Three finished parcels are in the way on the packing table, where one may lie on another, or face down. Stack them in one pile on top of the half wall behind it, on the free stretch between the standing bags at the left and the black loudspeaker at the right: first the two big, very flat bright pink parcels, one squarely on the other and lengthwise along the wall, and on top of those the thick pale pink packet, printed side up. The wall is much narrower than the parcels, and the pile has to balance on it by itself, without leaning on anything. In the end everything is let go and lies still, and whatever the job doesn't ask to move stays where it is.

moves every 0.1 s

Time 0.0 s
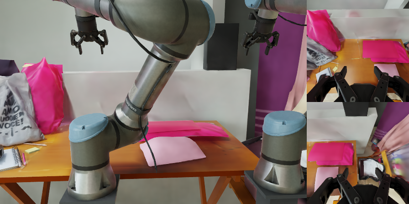C511 R614505536500588547600499501088 L432503527498587549600500504088

R494504501 L501505505499500498460
R488509502498500500500 L502511510499499496460
R474519503496499500500 L504524522497499492460
R464527505494498499500 L506534530496498489476
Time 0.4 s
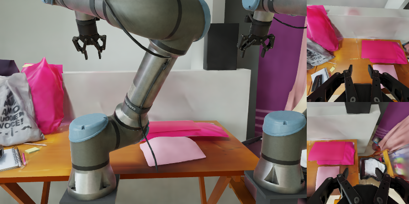C511 R608509537500589545600499502088 L432508531503588547600494505051

R451537506492498499500 L509546540493498485491
R445541507491498499500 L510551545493497483500
R441544507491498499500 L511555548492497482500
R441544508491497499500 L510555548493497482500
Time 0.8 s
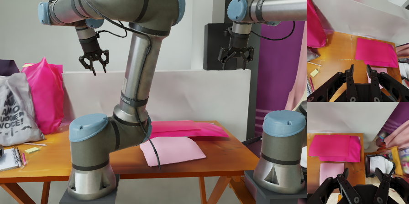C511 R588524540500594535600498505088 L436526548520590539596474510046

R441544508491497499500 L511555548493497482500
R441544508491498500500 L510554549493497482500
R440543507491498500500 L511554549492497482500
R441543507491498500500 L510553549492497482500
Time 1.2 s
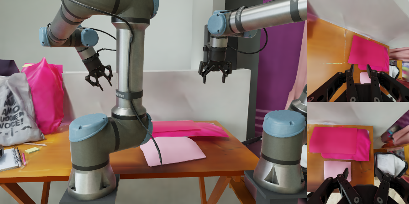C511 R567540543500597524600499508088 L440546565539586531587454517046

R441543508491497499500 L511554548493497482500
R441543508491498499500 L510553549493497482500
R440543508491498499500 L510554549493497482500
R440542508491498500500 L510553549493497482500
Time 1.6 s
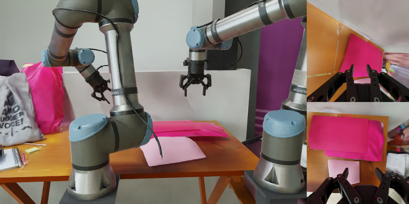C511 R545556546500599512599499511088 L444566583557578525574437526046

R440542508492497500500 L508552544494497485500
R440543508491497500500 L505550540494498487500
R443543507492498499500 L500547531496499492500
R447543507492498499500 L496544525497499494500
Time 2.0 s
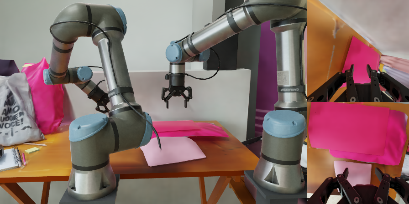C511 R524572549500600501599499514088 L445584597568570522563429532046

R457542504495499499500 L493541518
R465542503496499500500 L491539516
R477540501 L492532512
R483539501 L493526510
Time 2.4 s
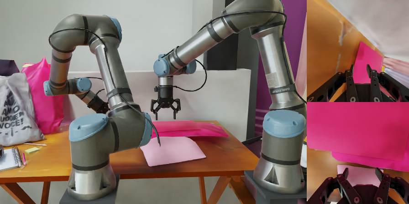C511 R513585550501600497599500515088 L443596602569569522562429533046

R490533499 L495515506
R492528499 L497509503
R496515499 L498503501
R498507499 L499502500
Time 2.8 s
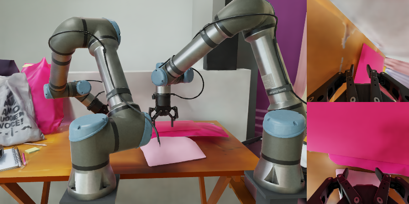C511 R510595550501600497599500515088 L442600603569569522562428533046

hold
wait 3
R500508498
R500516495
R500520493
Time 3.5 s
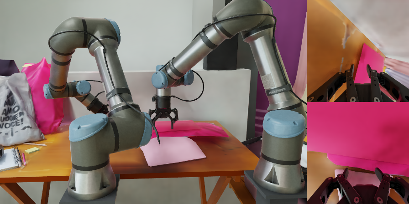C511 R510599549501600497599500515088 L442600603569569522562428533046

R501518493
R501513495
R501509495
R501504493
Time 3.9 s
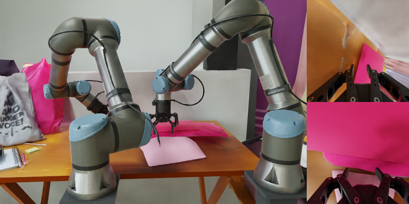C511 R510603547501600497599500515088 L442600603569569522562428533046

R502502490
R503500487
R503499484500501500500
R504499479500502500500
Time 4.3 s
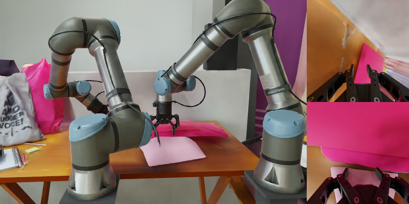C511 R511604542501600497599500514088 L442600603569569522562428533046

R505499475
R506499471500502500500
R506499469500502500500
R506499468500503500500
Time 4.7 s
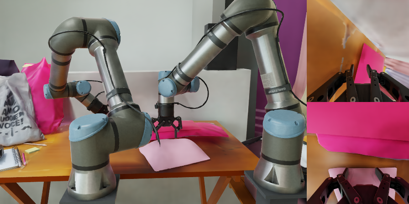C511 R513604531501600496599499512088 L442600603569569522562428533046

R506499468
R506499469500502501500 L503502499501500499500
R505499471 L507505498502500498500
R504499474500502500500 L511506498502499497500
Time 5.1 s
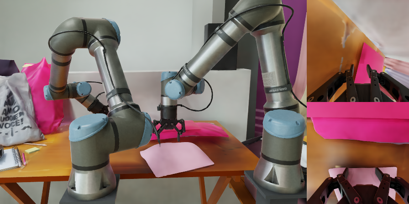C511 R515604520500600496600500509088 L443601603570568523561427532046

R504499476 L513505499502499496500
R503499482500502500500 L516503500502499495500
R502499487 L518502501502500495500
R500498497 L519500501502500496500
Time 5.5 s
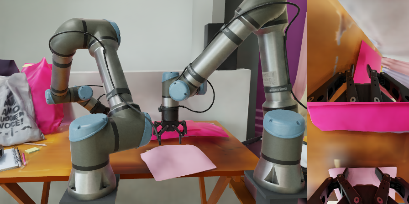C511 R516604514501600496600500508088 L448602603573564525556423531046

R500496504 L519499500501500497500
R502485513 L516498500502500494500
R503475517 L513497500503499492500
R507461518503502502500 L510496500505499489500
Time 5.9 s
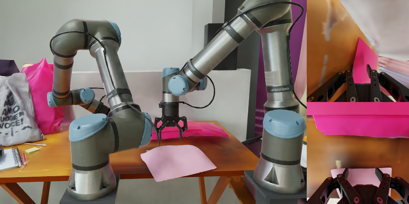C511 R517598518500600496600500507088 L454602603578556527549418529046

R510454517505503503500 L508497500505499488500
R515450514512507506500 L505498500504500492483
R518453513517511509500 L504499501501500497483
R520455510523514512500 L500499499500500500460
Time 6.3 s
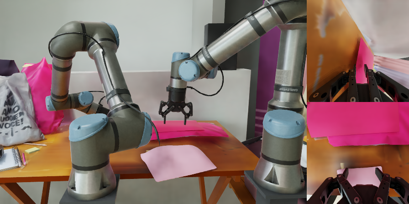C511 R523581523493599513600508498088 L456602602582548530542413526028

R521456510524514512500 L498499499500500500471
R521456509525514512500 L497497499501500500473
R521456510524515513500 L498496500500500500483
R518461508521513512500 L500496500500500500483
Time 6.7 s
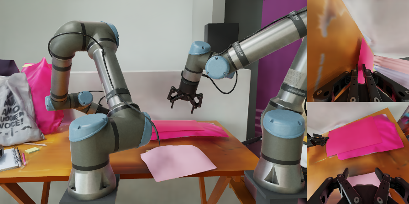C511 R530565526483588545595526485088 L455601602583548530542413526017

R516465507518511510500 L500497500500500500483
R510478504512507506500 L500498501
R507488503507504503500 L500498500
R503498501 L500498501
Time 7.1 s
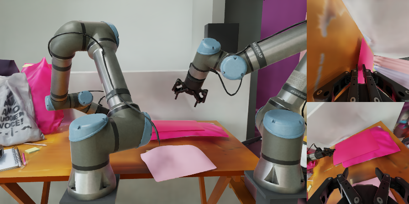C511 R534557528482579559592535481088 L455601602582548530542413526017

hold
hold
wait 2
L502496500501500498490
L505492499502499496490
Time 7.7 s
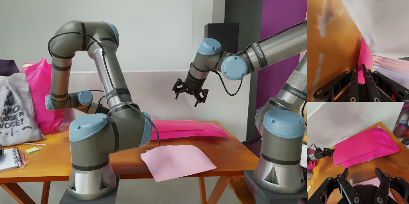C511 R534557528482579559592535481088 L456600602583547530540412525016

L510483498504499492490
L514477497506499488490
L518469496508499485490
L520465495509499483488
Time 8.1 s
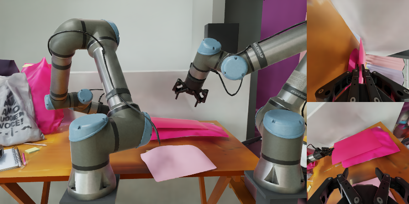C511 R534557528482579559592535481088 L460593601588534534528406520011

R499494501501502503477 L518463494508499484490
R498489502502503506477 L516463494508499486492
R495477504504505512479 L513463493507500490494
R493469505506507517494 L511464491507501492494
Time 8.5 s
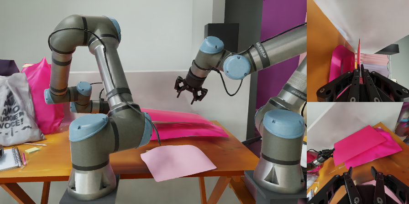C511 R533552529477575562587544479065 L467577598592512537509401510006

R491458506508510523500 L509466491507502494495
R491453507509511525500 L509467491507501495495
R491449508509512527500 L507463492506501496495
R491449508509512527500 L506459492504501496495
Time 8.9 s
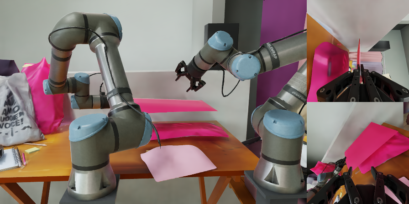C511 R530537531467560573569568475065 L469566595593504536503400503006

R491449508510512527500 L503450494503501497495
R491449508510512527500 L502443493
R491449508510511527500 L500434494
R491450508509511527500 L499430494
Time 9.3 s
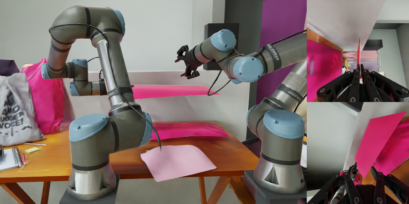C511 R527516534462534586532592478065 L470543593594500535500400501006

R492456507508510523500 L498427495
R493461506507509520500 L498427494
R495473504505506514500 L498432495
R497482502504504510500 L498437495
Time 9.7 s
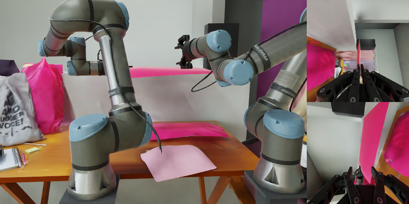C511 R524503536465517592508598484065 L470517591594500535500400501006

R499492501501502504500 L499451496
R499496500 L499462497
L499482498
L499493499
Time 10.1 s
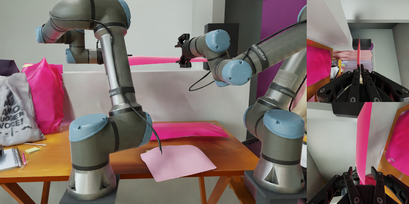C511 R524502536466516593506599485065 L470504590594500535500400501006

hold
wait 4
R500501503501500501500
R500503506502500501500
R501507512504501501500
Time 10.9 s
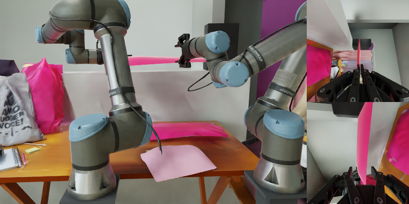C511 R524502538466514593504599487065 L470505590594500535500400501006

R502510516505501501500
R502512521506501501500
R502513523507501502500
R501513525507501502500
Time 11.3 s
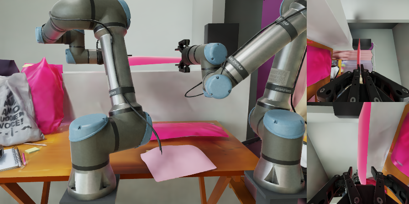C511 R525506545467506594502600494065 L470505590594500535500400501006

R500513526507501502500
R497510527504501501500
R495508527
R494505524501500500460
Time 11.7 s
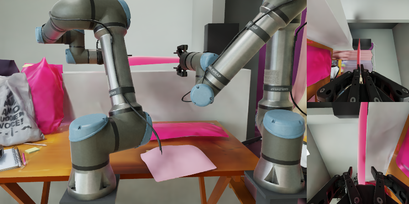C511 R524509554468501595500600499065 L470505590594500535500400501006

R494504521501500500460
R495502513501500500460
R497501508500500500460
R499501503500500500467
